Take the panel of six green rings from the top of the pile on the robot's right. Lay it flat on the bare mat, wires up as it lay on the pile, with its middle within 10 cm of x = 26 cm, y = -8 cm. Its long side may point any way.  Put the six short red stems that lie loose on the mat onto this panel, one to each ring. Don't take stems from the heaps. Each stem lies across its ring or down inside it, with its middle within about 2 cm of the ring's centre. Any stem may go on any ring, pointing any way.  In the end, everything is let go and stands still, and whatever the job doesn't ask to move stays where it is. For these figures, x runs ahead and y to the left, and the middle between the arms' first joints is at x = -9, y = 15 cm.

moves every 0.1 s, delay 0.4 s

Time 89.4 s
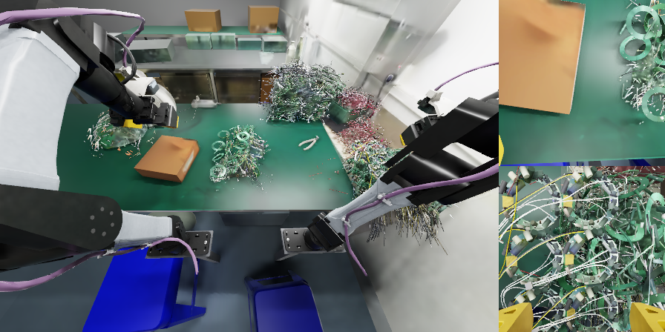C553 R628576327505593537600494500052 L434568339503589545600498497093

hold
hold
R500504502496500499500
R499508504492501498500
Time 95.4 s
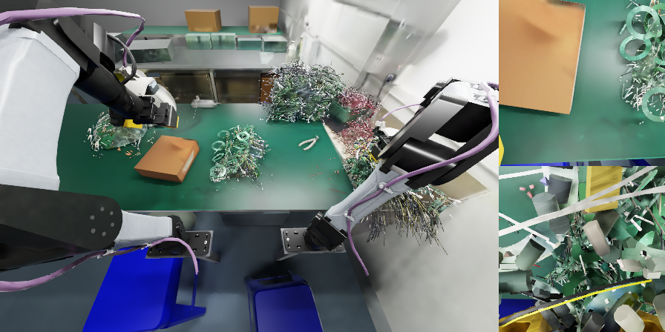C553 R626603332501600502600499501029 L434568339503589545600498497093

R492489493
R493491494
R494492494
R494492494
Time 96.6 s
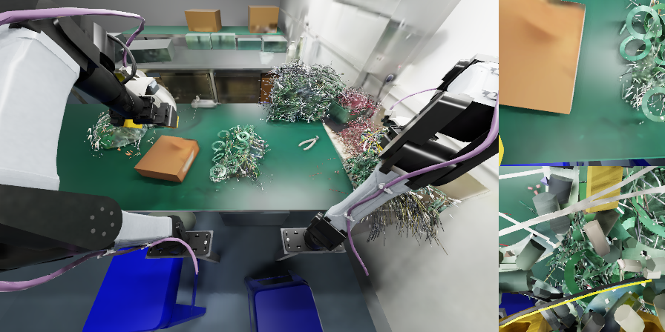C553 R625593331503600503600497501029 L434568339503589545600498497093

R480500508500501501500
R467501513
R458505516498500503500
R462508514498501503500
R464509513497502503500
R462509512497504503500
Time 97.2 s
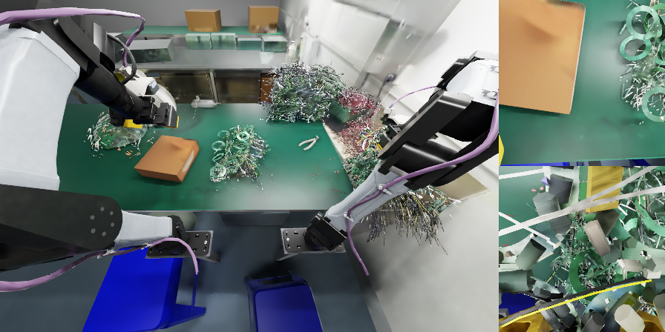C553 R622591332504600504600496501029 L434568339503589545600498497093

R458508514497503503500
R468508510498503502500
R469509509497504502500
R467510510497504502500
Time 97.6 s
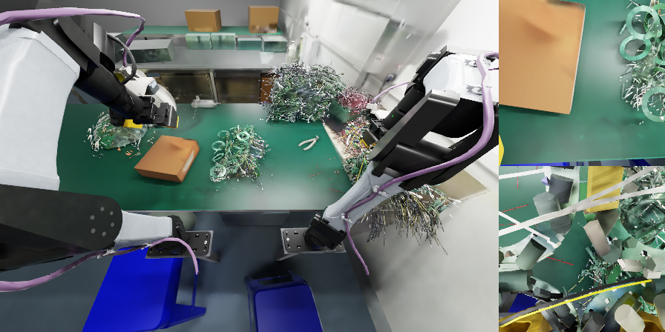C553 R610591338503600504600497503029 L434568339503589545600498497093

R460510513497503502500
R468510510497503502500
R471515509497504502500
R470521509496504502500
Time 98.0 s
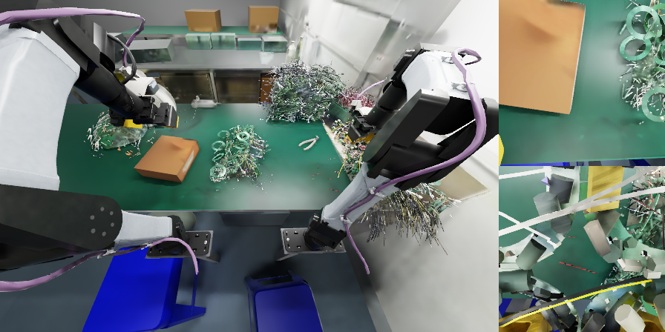C553 R599590342502600504600498503029 L434568339503589545600498497093

R464526512496503502500
R472522514
R478527516500503500500
R480534518501504500500
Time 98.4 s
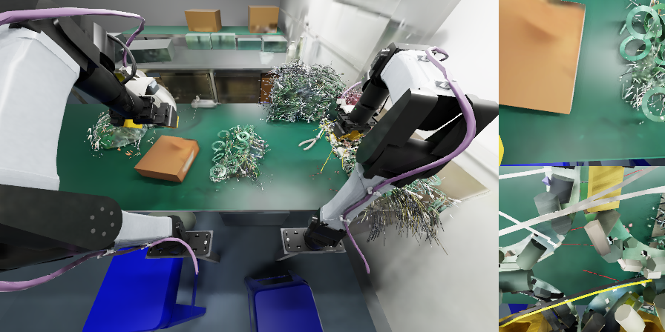C553 R588592346500600502600500503029 L434568339503589545600498497093

R476542519501504500500
R480534518502502500500
R481535520503502499500
R481538522503503499500
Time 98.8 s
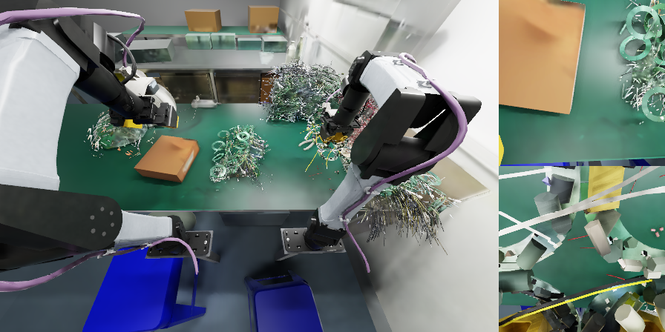C553 R579597348499600498600501503029 L434568339503589545600498497093

R475545522
R481538519
R482542519
R480548519
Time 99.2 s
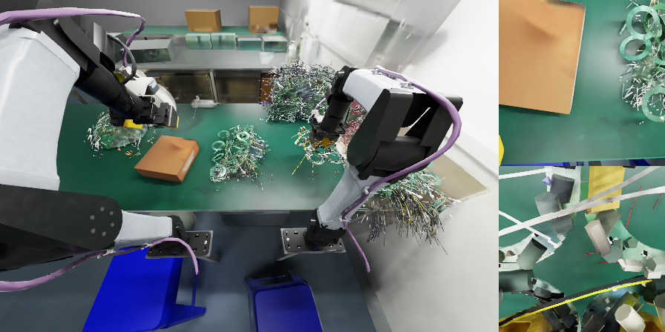C553 R572605350499600498600501502029 L434568339503589545600498497093

R475555519
R480547515
R481548514
R482547512
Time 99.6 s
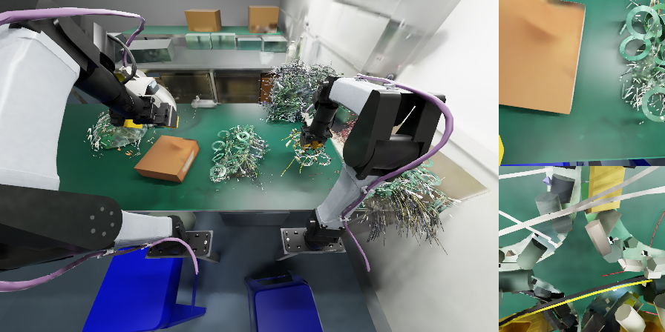C553 R565611354500600501600500502029 L434568339503589545600498497093

R482547510
R486548507
R492545506
R496539504
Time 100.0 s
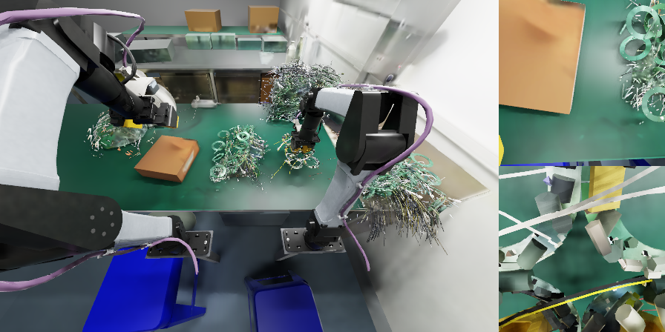C553 R559620357500600501600500502029 L434568339503589545600498497093

R497536503
R497535503
R497535501
R497535500
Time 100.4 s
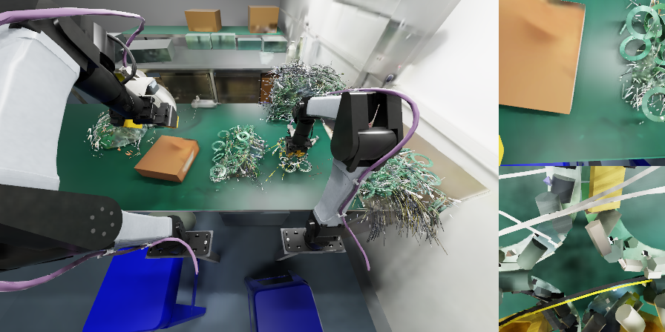C553 R555628358500600501600500501029 L434568339503589545600498497093

R497533499
R497532499
R497532499
R497533498497500500500
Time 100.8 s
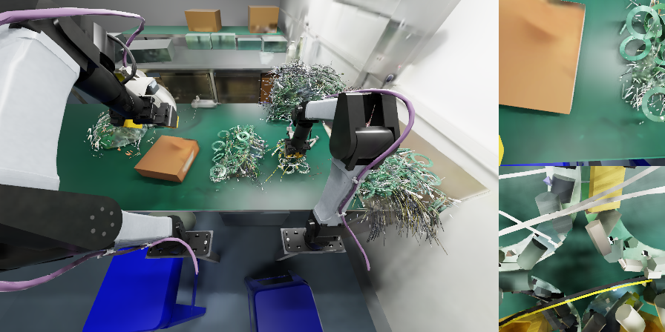C553 R555632359500600502600500501029 L434568339503589545600498497093

R497531498497500500500
R497527497497500500500
R497525498497500500500
R497524497497500500500
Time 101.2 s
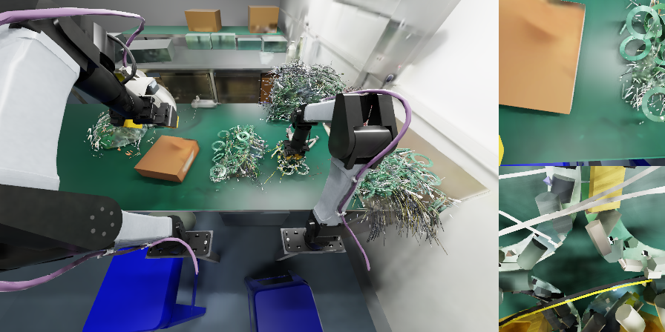C553 R555635360500600502600500500029 L434568339503589545600498497093

R497524496496499500500
R497524496496500500500
R497520496496500500500
R498512498
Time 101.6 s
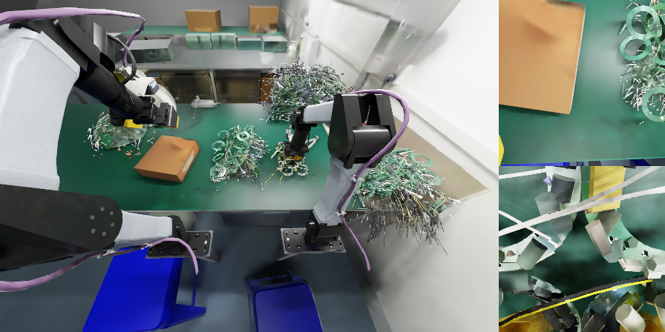C553 R555636360500600502600500500029 L434568339503589545600498497093

R499507499
R499506498
R499507498
R499506498
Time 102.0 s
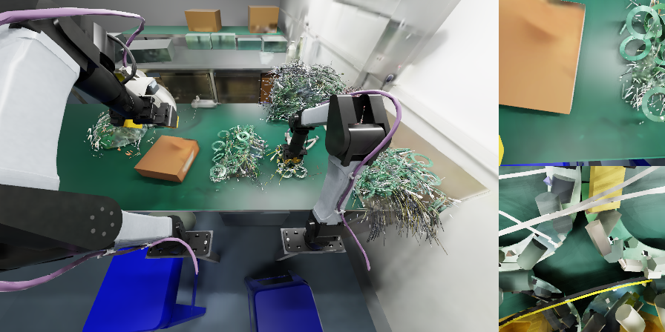C553 R554640359500600500600500501029 L434568339503589545600498497093

R499507498
R499507498
R499507497
R499507497
R499507498
R499507498
R500502499
R501497501
R501496501499499500514
R500496502499499500506
R500496502499499500513
R501496502499499500507
R501496502499500500506
R501496502
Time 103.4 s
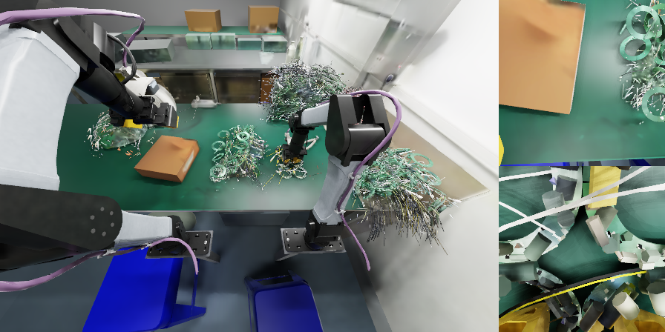C553 R554640359500600500600500500036 L434568339503589545600498497093

R501496501
R501497499
R501490497
R501482497
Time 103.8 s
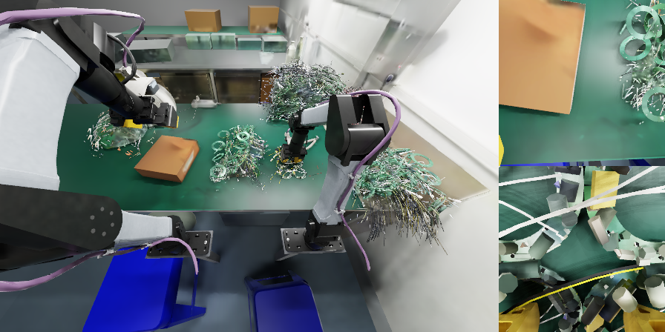C553 R554640360500600500600500500045 L434568339503589545600498497093

R501468498
R501457498
R510449498504502500500
R519444497508505500500
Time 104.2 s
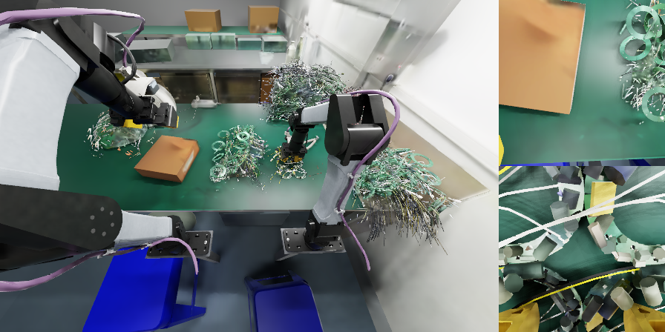C553 R554639360500600500600500500045 L434568339503589545600498497093

R532455497513509500495
R543468501518512499495
R535482502515509499490
R534493505517509498490
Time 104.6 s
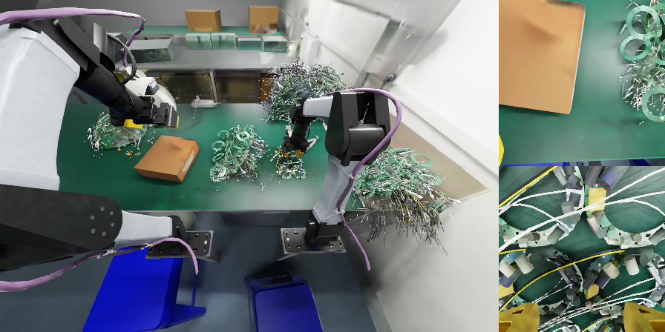C553 R555630362500600499600500500045 L434568339503589545600498497093

R537495512521509497490
R531492513520508497493
R538487517524509495500
R540485521526510494500
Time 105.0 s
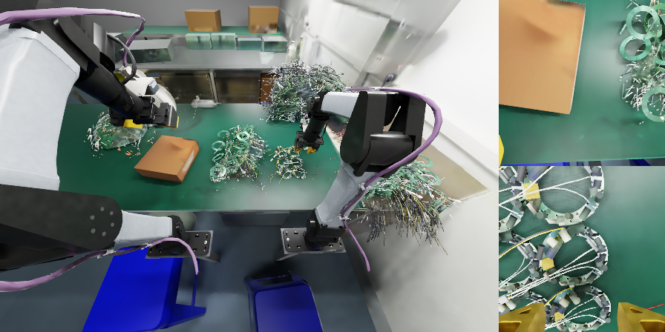C553 R566622360500600508599501488036 L434568339503589545600498497093

R534487517522508494500
R540486519524509493500
R543485521526510491500
R537485517523509492500
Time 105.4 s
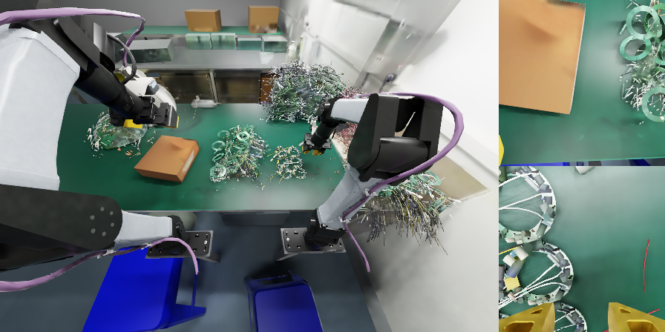C553 R575624360503598519598501478027 L434568339503589545600498497093

R541485519524510491500
R544486522526511489500
R539486518523510490500
R531497516520507490500
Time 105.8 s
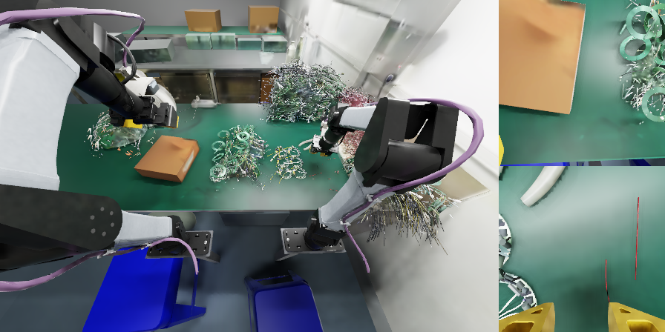C553 R585625361509595531595501468027 L434568339503589545600498497093

R523504518518505491500
R518508515515504492500
R517511513512504493500
R516512512510504494500
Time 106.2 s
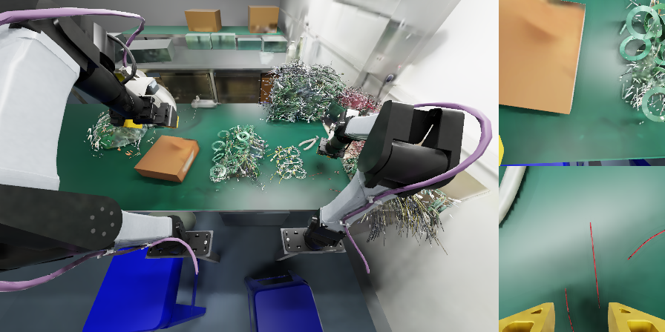C553 R594628362516590541592502460027 L434568339503589545600498497093

R514510510509504495500
R514507508508504495500
R513504508508504495500
R513504507508504495500
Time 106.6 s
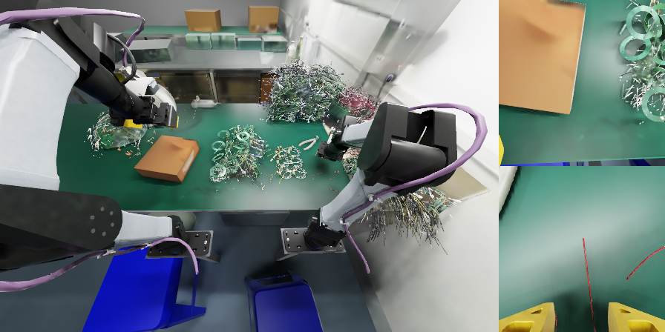C553 R596633364519586547591502459027 L434568339503589545600498497093

R512505505507504495500
R512502504507504495500
R512500505507504495500
R511502504506504496500
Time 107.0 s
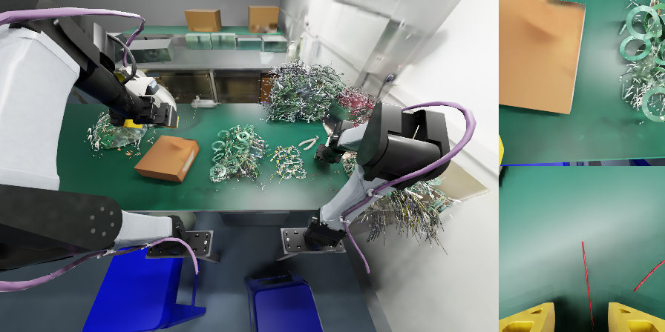C553 R597638365519586548591502459027 L434568339503589545600498497093

R511505503505504496500
R510508501505503497500
R509508499504503497500
R508508497503503498500
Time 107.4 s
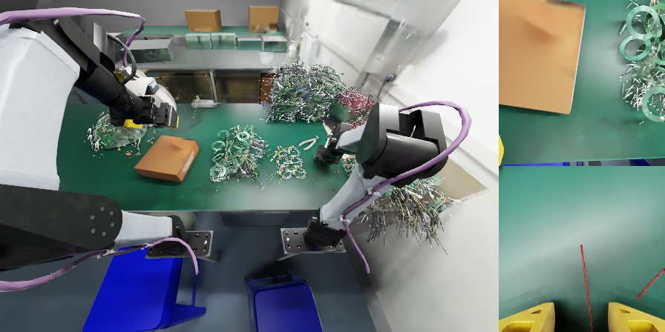C553 R597639366520585549591502459027 L434568339503589545600498497093

R507508496502503498500
R506508495501503498500
R506508494501503498500
R506508494501503498500
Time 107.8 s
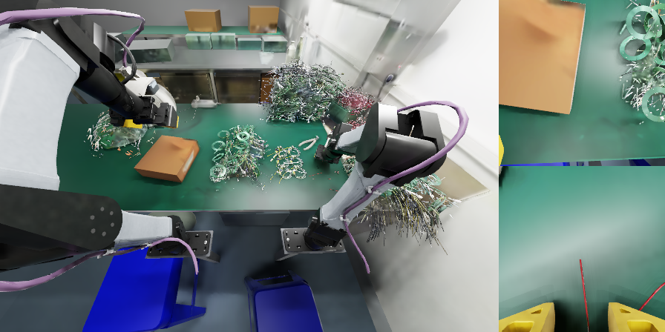C553 R598639367522583552591502459027 L434568339503589545600498497093

R505508493500503499500
R504508493498503500500
R502508492497502500500
R502508492496502501500
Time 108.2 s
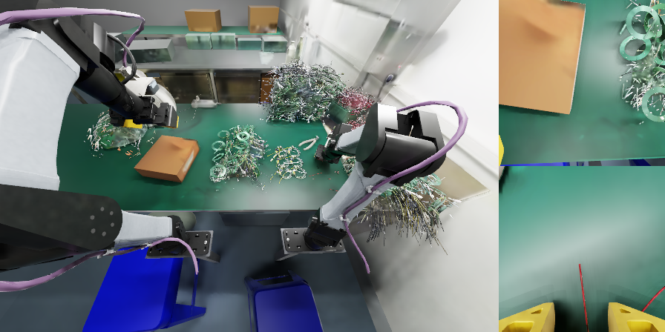C553 R599639368523581554591502459027 L434568339503589545600498497093

R501508492496502501500
R501508492496502501500
R500508492496502501500
R500508492496502501500
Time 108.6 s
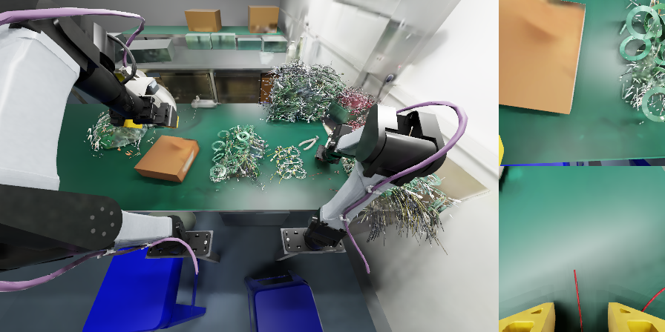C553 R599639368524580555591501458027 L434568339503589545600498497093

R500508492496501501495
R500508492496501501495
R500508492496501501495
R498507493496500501495
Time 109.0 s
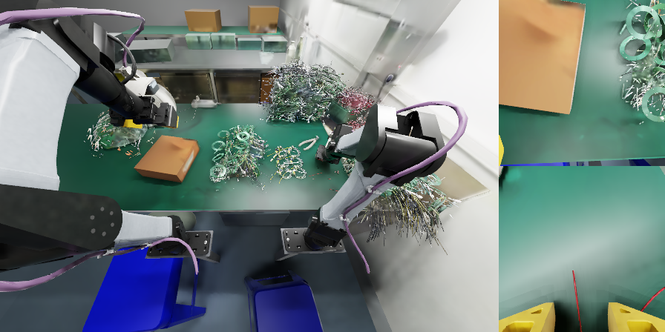C553 R600639368524579556591502458027 L434568339503589545600498497093

R498507493496500501495
R497508494496500501495
R496507494497500502495
R496506496497499502495
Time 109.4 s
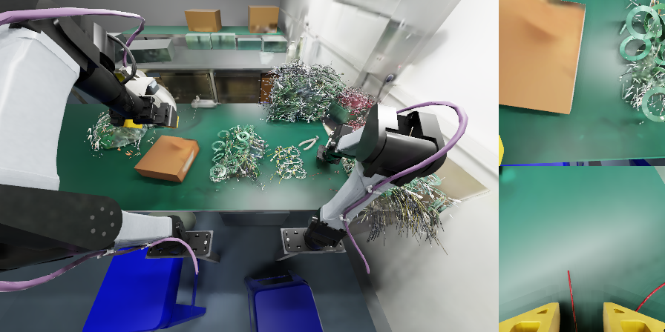C553 R600639368525579555590501457020 L434568339503589545600498497093

R496506496497499502495
R496506495497499502495
R496506495497499502495
R496506495497499502495
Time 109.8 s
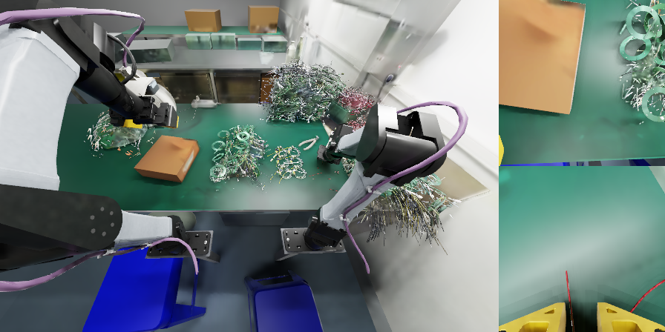C553 R601639368526579555590500456013 L434568339503589545600498497093

R495506495497499502500
R495506495497499502500
R495506495497499502500
R495506495497499502500
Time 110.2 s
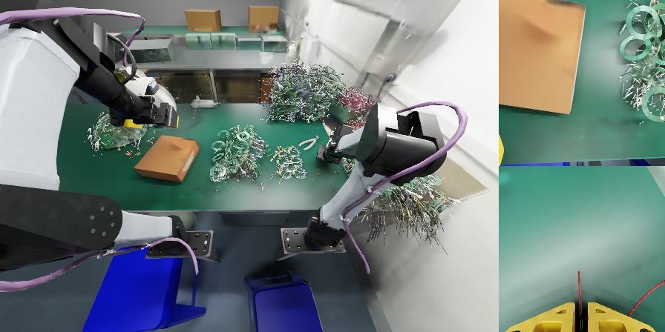C553 R601639368527579555590500456002 L434568339503589545600498497093

R495499495497499502500
R495492495497499502500
R495478494497499502500
R495464495497499502500
R494445496497499502500
R495425502
R498428510506500498500
R487433522511502496500
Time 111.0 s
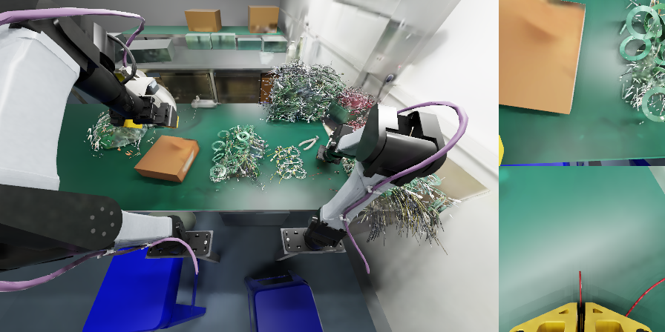C553 R601639367526581553590500456000 L434568339503589545600498497093

R473446526511503496500
R463451531511504496500
R460449537514505496500
R464450539515508495500
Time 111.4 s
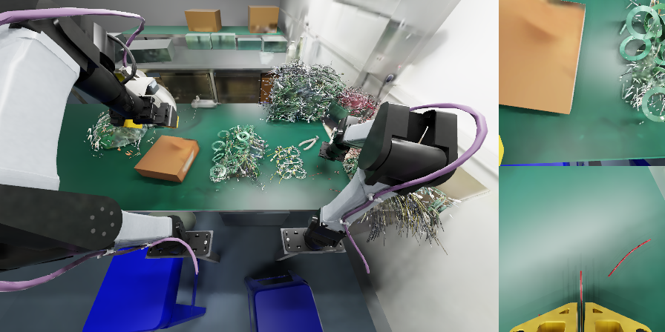C553 R599632362523587543589499455000 L434568339503589545600498497093

R464454538515510496500
R476459533515508497500
R475466531513508498500
R475469529512508498500
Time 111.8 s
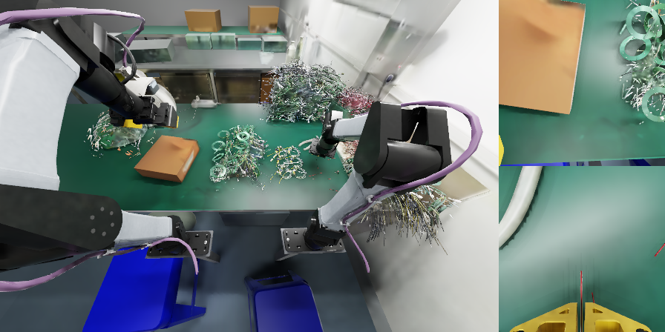C553 R587630365524588540588497453000 L434568339503589545600498497093

R471468532513507498500
R470466532513505499500
R481465528513505499500
R487469526513504499500
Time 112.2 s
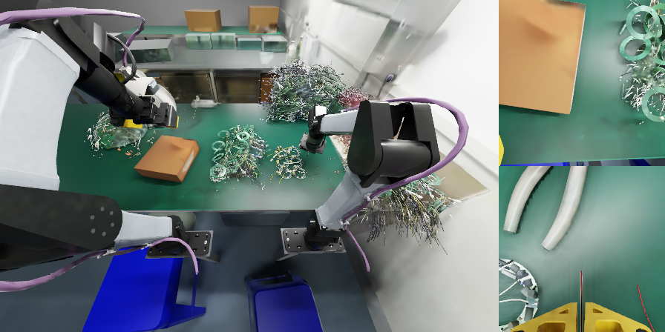C553 R578628369530587539585495447000 L434568339503589545600498497093

R488473524513503499500
R487476524512502500500
R486476525513501500500
R486475526513500500500
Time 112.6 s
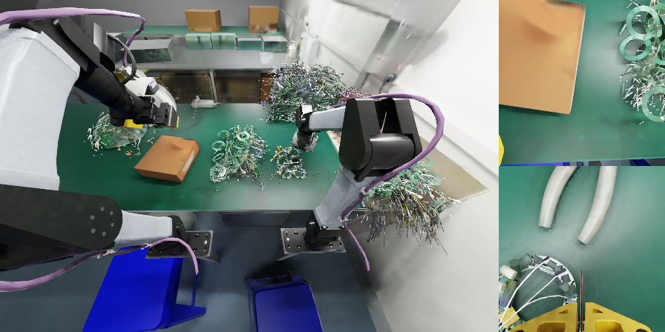C553 R571628372533587538582494443000 L434568339503589545600498497093

R486473527514500500500
R486474528514500500500
R487474529514500500500
R488471529515500500500
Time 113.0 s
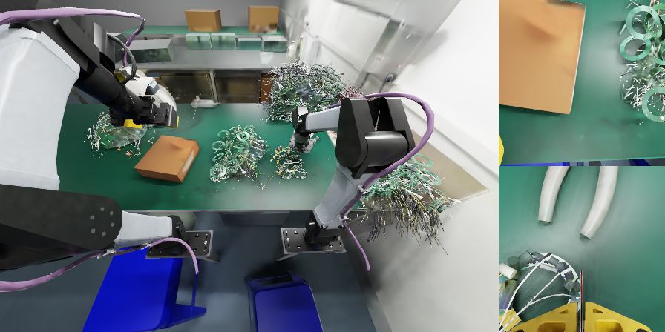C553 R569631372535587536580493441000 L434568339503589545600498497093

R490468529515499500500
R490466530516499500500
R491466530516499500500
R491466530516498501500
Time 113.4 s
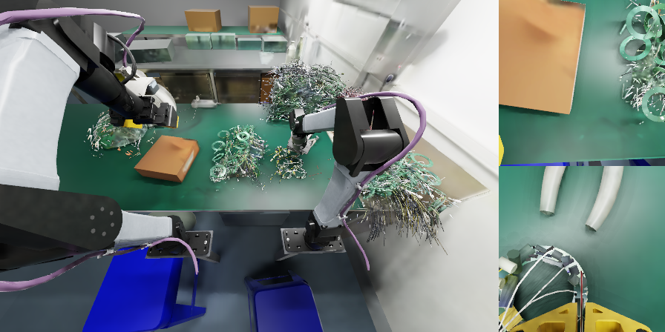C553 R568633371535587534579491440000 L434568339503589545600498497093

R490466530516498501500
R491467528515498501500
R494472522512499501500
R498479512508500500500
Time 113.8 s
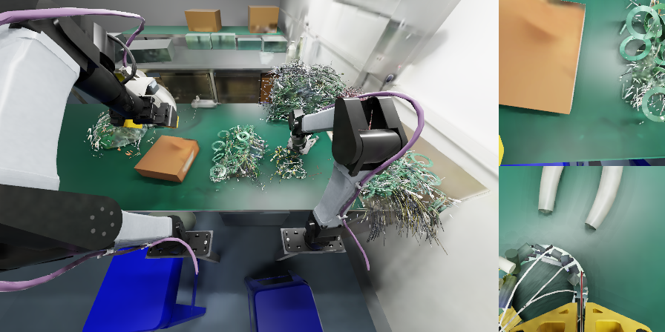C553 R568633371536587534579491440000 L434568339503589545600498497093

R500485505505500500500
R500490502503500500500
R500495501
hold
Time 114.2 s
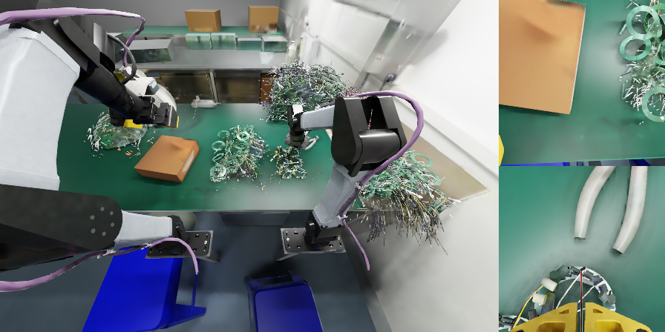C553 R565628378535583543580497440000 L434568339503589545600498497093

hold
hold
hold
hold
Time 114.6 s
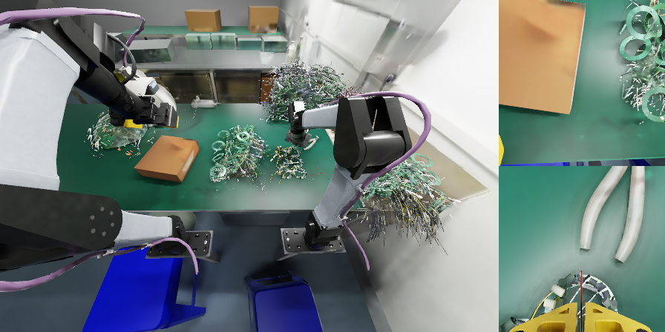C553 R565625379535581546580499440000 L434568339503589545600498497093

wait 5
R500512497
R499522495
R499530495
R500539493
R500538494497500500500
R500538494496500500500
R500532493495500500500
R500527492495500500500
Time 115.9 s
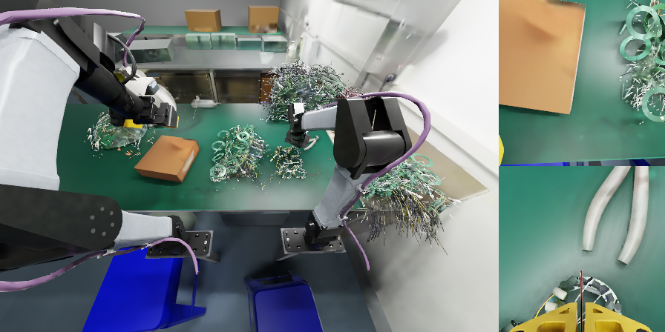C553 R565626379535580548580501440000 L434568339503589545600498497093

R500524492495500500510
R501524491495500500510
R501524490495500500507
R501524489494500500500
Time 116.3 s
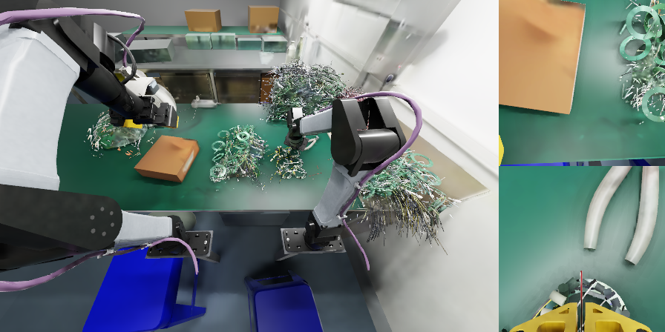C553 R565631380535580549580502440000 L434568339503589545600498497093

R501522490494500500500
R500513494496500500500
R500497497
R499484499
